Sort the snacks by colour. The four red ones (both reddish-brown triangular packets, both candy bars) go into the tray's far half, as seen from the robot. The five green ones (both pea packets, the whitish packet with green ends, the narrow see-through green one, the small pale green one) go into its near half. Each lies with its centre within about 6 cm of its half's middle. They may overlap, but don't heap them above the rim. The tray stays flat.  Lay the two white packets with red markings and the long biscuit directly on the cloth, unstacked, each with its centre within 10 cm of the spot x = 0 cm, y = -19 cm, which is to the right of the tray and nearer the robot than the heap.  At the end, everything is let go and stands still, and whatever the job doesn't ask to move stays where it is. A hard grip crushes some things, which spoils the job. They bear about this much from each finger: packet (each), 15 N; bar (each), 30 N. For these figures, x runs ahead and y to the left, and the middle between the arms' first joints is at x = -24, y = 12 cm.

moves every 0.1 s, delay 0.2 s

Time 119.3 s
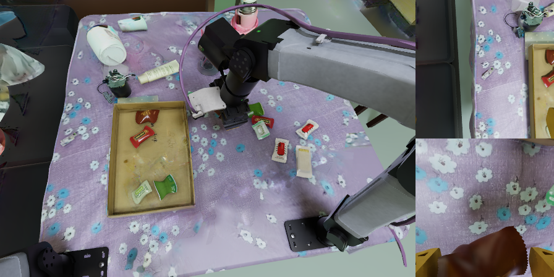C565 R505612324488598516478481596061 L405559302497587549599498511093

R435514475485566502500
R437520475488564506500
R455540478488556502500
R465556486488549498500
R483565493488535493500
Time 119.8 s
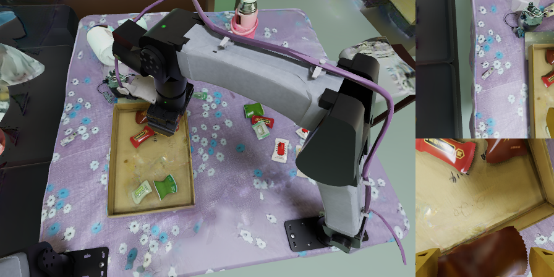C565 R475612316489599512545494589061 L405559302497587549599498511093

R494564495489524490500
R500549496491515492500
R500535496493510494500
R500525496495507496500
R500522496495505497500
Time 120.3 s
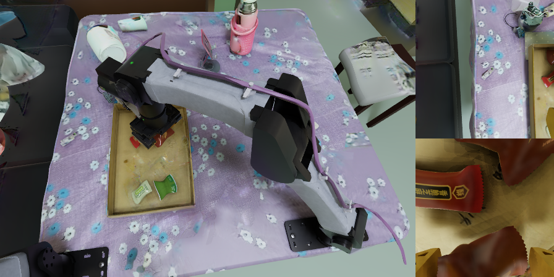C565 R471628314499600505567497574061 L405559302497587549599498511093

R501523495495504497500
R501524495495503496500
R501524495495503496523
R501524495495503496523
R502522495495503496513
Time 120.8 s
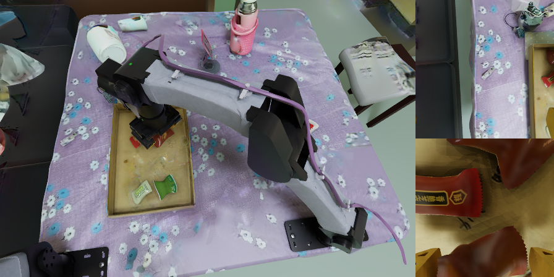C565 R470629314500600505568497573071 L405559302497587549599498511093

R502521495495503497500
R502521495495503497500
R502519495496503497500
R501513497497502498500
R501506498
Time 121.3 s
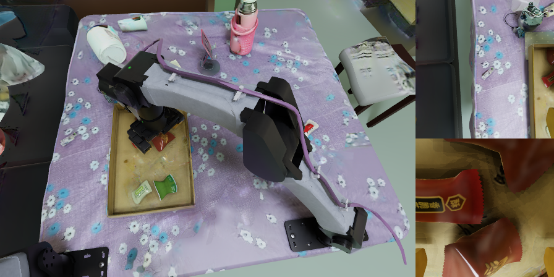C565 R471633314502600502569497572083 L405559302497587549599498511093

R500502499
R500502499
R500502500
R501502500
R500502500
R500502500
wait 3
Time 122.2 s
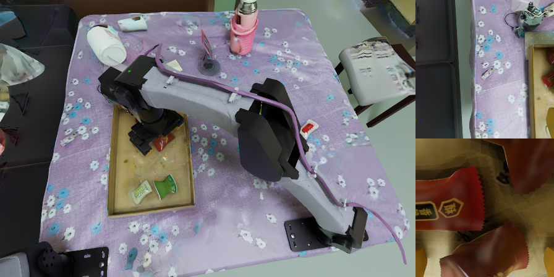C565 R471634313503600501570497571083 L405559302497587549599498511093

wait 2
R500496500501500501500
R500490500501500503500
R500472500504500506500
R500455500506500510500
R515440502505501508477
R526426506505503507477
R550434511503508503487
R576451511499512497500
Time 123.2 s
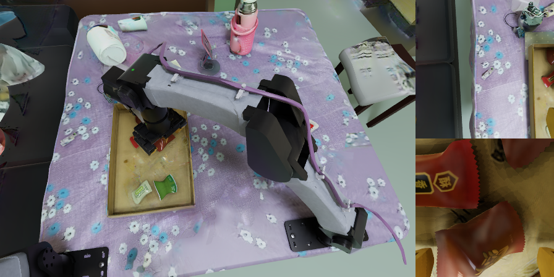C565 R474628312501600501571499570061 L405559302497587549599498511093

R592470509499515496500
R593480509500516499500
R587482510504516503500
R577479516509516507500
R573482519511515508500
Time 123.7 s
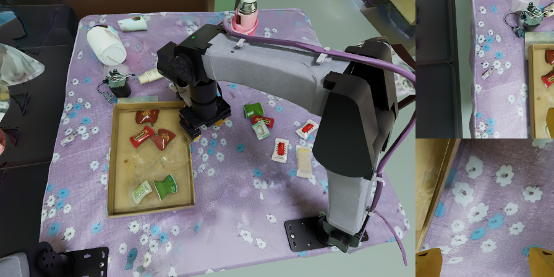C565 R510622314511599491585496553060 L405559302497587549599498511093

R573487519511513507500
R562496517511509506500
R551503515510505505500
R529506513510500505500
R514505513511498504500
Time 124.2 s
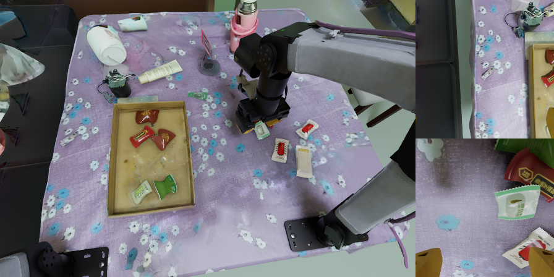C565 R541623318507599490595497531060 L405559302497587549599498511093

R503497512512497504500
R499491512511497504500
R499487511510497504500
R500486509510497503500
R500486509509498503500
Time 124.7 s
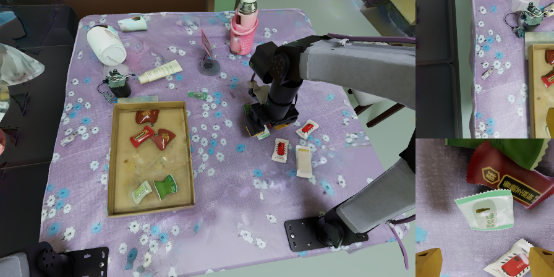C565 R544628319505599491595498531060 L405559302497587549599498511093

R500486508509498503500
R501487507508499502500
R501490505506499501500
R501495503503499500500
hold
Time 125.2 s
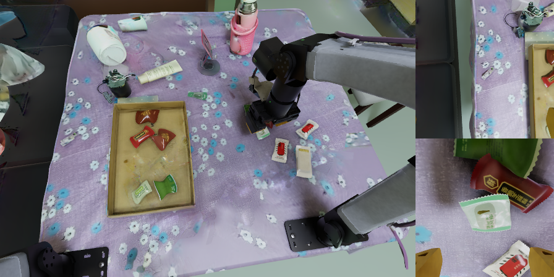C565 R544624320502600498595499533060 L405559302497587549599498511093

R502501500
hold
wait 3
R501506500500502499500
R501512499500504500500
R502523499500508500500
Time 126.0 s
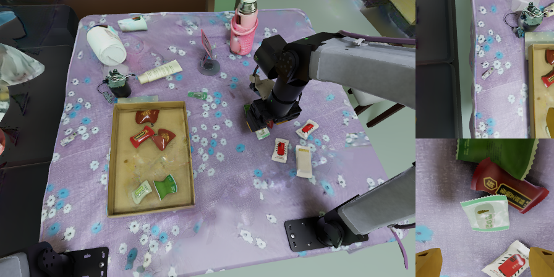C565 R544624321502600499594499533060 L405559302497587549599498511093

R502530499500512500500
R500530501501511500500
R499529503501508500500
R498524504500506500500
R498520504500505500500
